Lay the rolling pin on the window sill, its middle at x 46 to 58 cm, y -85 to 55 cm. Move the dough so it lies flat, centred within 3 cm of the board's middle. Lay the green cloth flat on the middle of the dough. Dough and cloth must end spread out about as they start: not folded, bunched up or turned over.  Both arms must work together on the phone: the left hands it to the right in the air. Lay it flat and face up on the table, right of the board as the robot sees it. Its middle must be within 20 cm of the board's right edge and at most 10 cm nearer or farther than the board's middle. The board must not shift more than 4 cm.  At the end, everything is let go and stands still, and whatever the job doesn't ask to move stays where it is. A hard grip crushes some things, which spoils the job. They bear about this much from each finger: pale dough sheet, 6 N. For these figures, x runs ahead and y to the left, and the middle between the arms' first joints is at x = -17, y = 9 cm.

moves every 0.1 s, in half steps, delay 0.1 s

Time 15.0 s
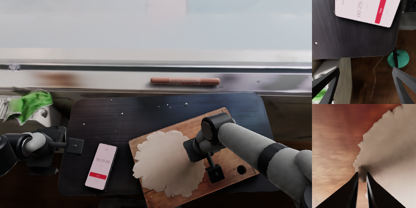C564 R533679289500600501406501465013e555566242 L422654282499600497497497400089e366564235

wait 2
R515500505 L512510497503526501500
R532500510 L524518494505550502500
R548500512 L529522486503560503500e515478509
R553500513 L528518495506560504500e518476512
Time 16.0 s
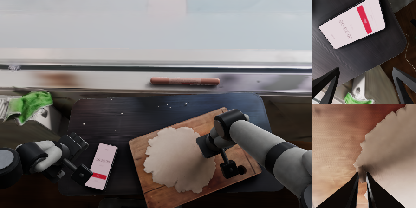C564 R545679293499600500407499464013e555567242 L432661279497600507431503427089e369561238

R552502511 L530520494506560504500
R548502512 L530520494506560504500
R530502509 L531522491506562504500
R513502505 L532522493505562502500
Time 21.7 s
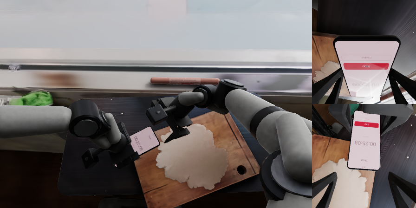C564 R497648301441575469453499588088e543557251 L475659289517598507454501589075e403562267

R496496500 L499494503
L497494503
L499496503
L499498503
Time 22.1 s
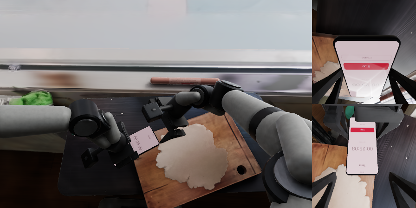C564 R496648300440574469454500589089e543557250 L474659289516598507454501589075e403562266

hold
hold
hold
hold
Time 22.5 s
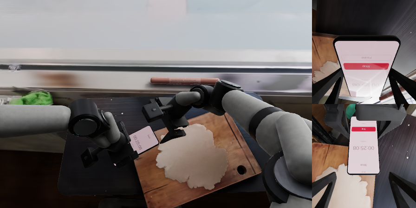C564 R496648300441574469454501589089e543557250 L474659289516598508454501589075e403562266

R486518493
R470534486
R464542482502498499500
R465548473
R476540480
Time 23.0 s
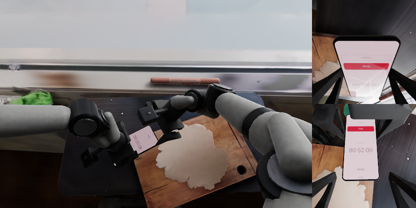C564 R491653299441575471455499589089e542558252 L474659289516598508454501589075e403562266

R485534485
R491522489
R494512492
R498508494499500498460
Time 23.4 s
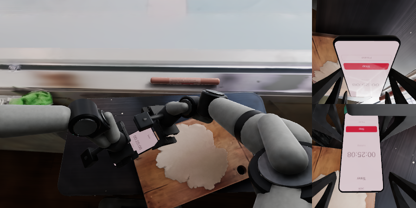C564 R489657298441575470454500589089e541561253 L474659289516598508454501589075e403562266

R498508496499500498460
R498506496500500500460
R498506496500500500460
R498504496500500500460
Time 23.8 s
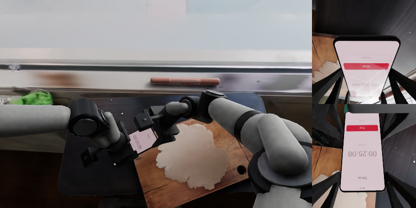C564 R490657298441575470455500589074e541561253 L474659290516598508454500589075e403562266

R498504496500498500460
R498504496
R498504496
R498504496
R500502496
R501502497
R501502497
R501502497
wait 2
L502498499498500501516
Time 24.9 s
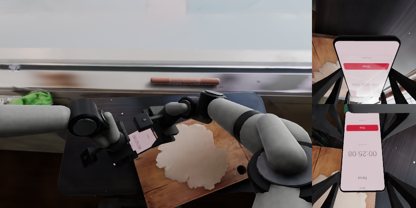C564 R489657298441575470454500589074e541561253 L474659290515598508454500589075e403562266

L502498499500500500516
L503498501500500500515
R497492508 L494506502
R498490510 L494506502
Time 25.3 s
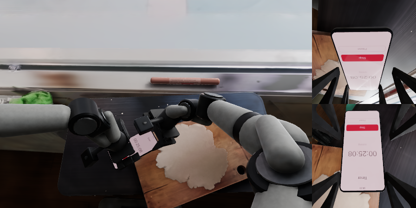C564 R490659296443576468453501588074e541561253 L475658289517598507454501589089e403561266

R498490510 L496504500
R499490509 L496504502
R498494505 L494470502
R501496502 L493434503501498502500
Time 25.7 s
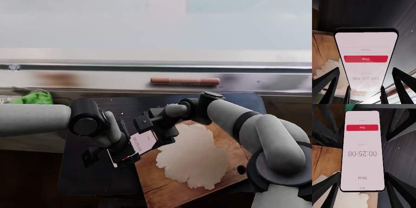C564 R489658297442575469454501589074e541561253 L475657289516599506454502589089e402560265

L452442535507480501494
L410474566514464503494
R524502501500514500490 L376508576513452505489
R549504499500526500490 L371518571510452504492
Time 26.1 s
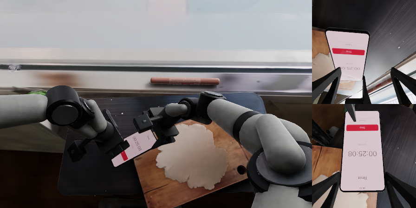C564 R490658297441575470456500590074e543561251 L461650298512598515438495578080e395554261

R588508498500540500490 L377516573512452504488
R607514492499548498490 L373520570512450504493
R622516492499556498490 L374522568510452502489
R625516489498558501490 L374522568510452502493
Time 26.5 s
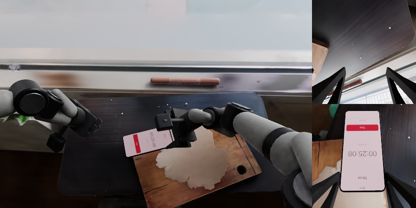C564 R509659298435575491486499599074e550558243 L437652313503596526416488553065e387554255

R632518488498560501490 L376520567512452504489
R630520485498560501490 L379518568512452504493
R629522481498560501490 L380516572512452504488
R627520482498562501490 L380516570512452504492
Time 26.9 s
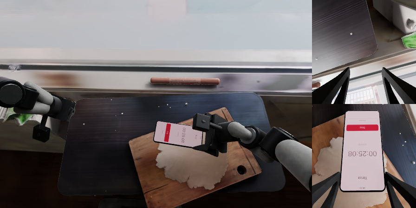C564 R534660298436574520528498596074e558558232 L412656328490594533404482521050e383557254

R629520483497562499490 L381520567512454502489
R631518486497560499490 L381520567512454502493
R631516491500560500490 L384522566512454502489
R638516488499560498490 L394524564512454502493
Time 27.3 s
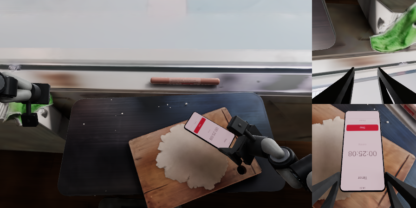C564 R559663297449574545565499576074e562559224 L386659342477590536403480487035e384564257

R638520482497560499490 L417544550510464502493
R636520484497560499490 L441564535505474502500
R628524485497558499490 L478580514500488500500
R621530484497556499490 L507582501
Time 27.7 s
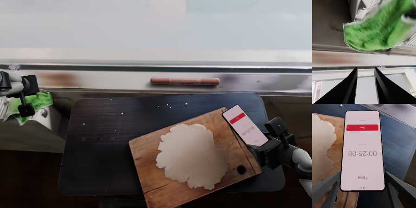C564 R585665297471573561591500542074e565563222 L370668350466588534409478465028e389574262

R581554481497536499490 L513550499
R544572481497520497490 L512518502
R509580485497508499490 L500498504
R490574496 L499494507
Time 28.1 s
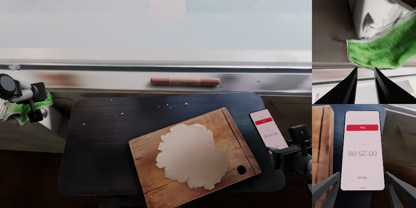C564 R597676294484575565597500524074e565570224 L373676349468589533408479467028e392580264

R495552498 L499494507
R500536496 L498494505
R501518497 L498496505
R506506498 L498498501
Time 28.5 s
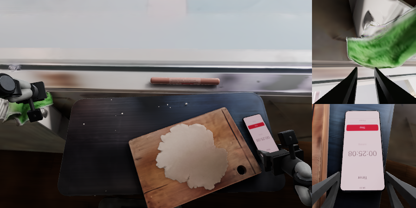C564 R597684294484575564597500524074e564577227 L373675350468589534408480467028e392580264

hold
hold
hold
hold
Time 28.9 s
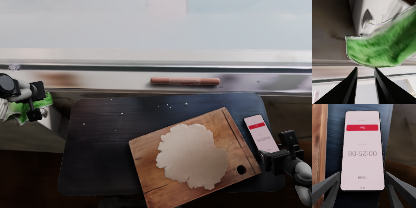C564 R597684294484575565597500524074e564578227 L372675350468588534408480466028e392579264

hold
hold
hold
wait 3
R499500498500500500516 L500508500
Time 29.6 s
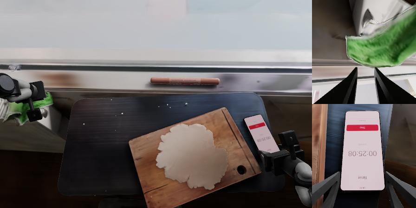C564 R597684294484575565597500524074e564578227 L372675350468588534408480466028e393580265

R497500499500500500516 L503516501
R499500498498500501515 L505522502
R498502496 L509526501
R498492494 L508520499
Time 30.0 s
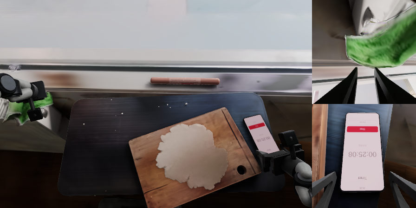C564 R597684294484574565597499524089e564577227 L372677351468588535408480466028e394581265

R500482494 L506510500
R502460490 L504504500
R509450479 L502504499
R512436471 L504504498
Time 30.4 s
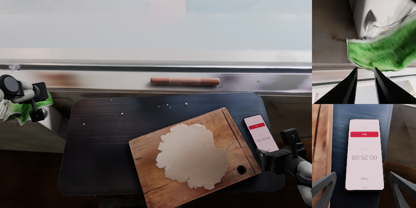C564 R596677293483574565597501524089e565571224 L373678351468588534408480466028e395582266

R513430464
R514432462
R514438462
R507466475
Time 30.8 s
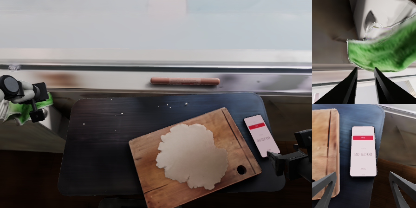C564 R599663288485574566597500523089e566561217 L373678350468588534408480466028e395582266

R499492487
R494506492
R491508493
R491508493
R491508493
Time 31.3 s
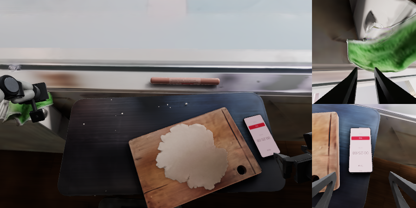C564 R600662286485574566597499523089e566558214 L373678350468588534408480466028e395582266

R494504496
hold
hold
hold
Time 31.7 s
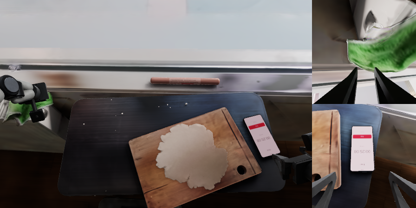C564 R599662286485574565597500523089e566558214 L373678350468588534408480466028e395583266

hold
L498508501
L500518500
L504524500
L506520500
L507512501
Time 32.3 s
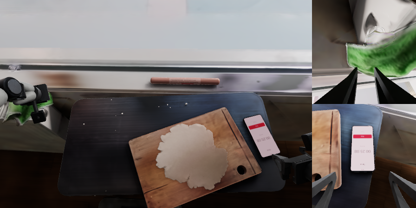C564 R599662286485574565597500524089e566558214 L372682351467588534408479466028e397584266

L506508500
L506506500
L504504498
L506504498499502498495
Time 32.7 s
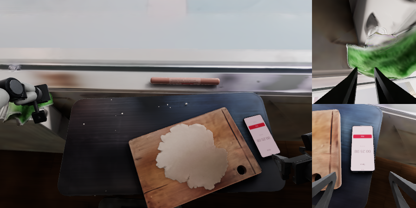C564 R599662286485574565597500524089e566558214 L372682351467588535408479466028e397585267

L506504498499502498495
L503504497499500498495
L501504497499500498495
L501504497500500500495
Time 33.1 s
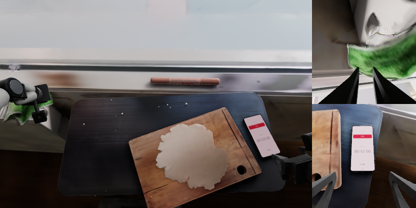C564 R599662286485575565597500524089e566558214 L373682351468588535408480466020e397585267

L503502497500500500495
L499502498500500500495
L498500501500500500495
L500500500500500500495
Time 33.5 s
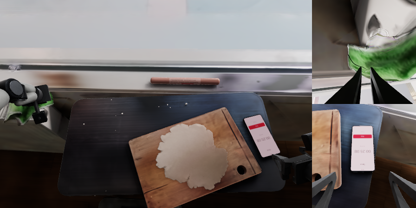C564 R599662286485575565597500524089e566558214 L373682351468588535408480466013e397585267

L502500499500500500495
L500500500500500500495
L500500500500500500495
L498498501500500500495
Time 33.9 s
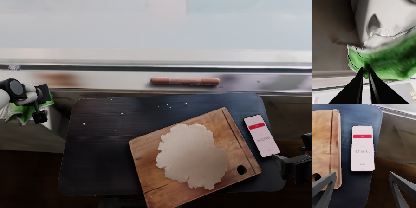C564 R599662286485575565597500524089e566558214 L373682351469588535408481466009e397585267

L498500501500500500507
L500498500
hold
hold
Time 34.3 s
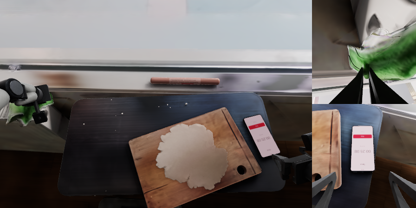C564 R599662286485575565597500524089e566558214 L373682351469588535408481466009e397585267

hold
hold
L500468500506500484500
L499436498512500467500
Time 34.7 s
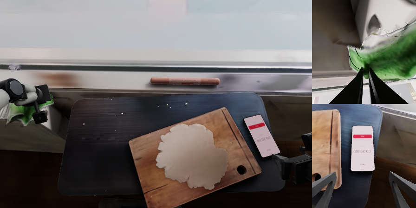C564 R599662286485575565597500524089e566558214 L375682350473590535407485467009e394583265

L483408501516498476500
L473392507520496492500
L484394504520498500500
L492400501518500506500
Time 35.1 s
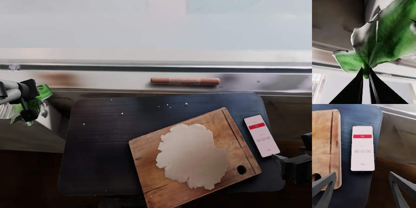C564 R599662286485575565597500524089e566558214 L374665349484588545406501466009e382571256

L503396497518498508500
L514390492521498509500
L539394484521498509500
L552398478520498507500
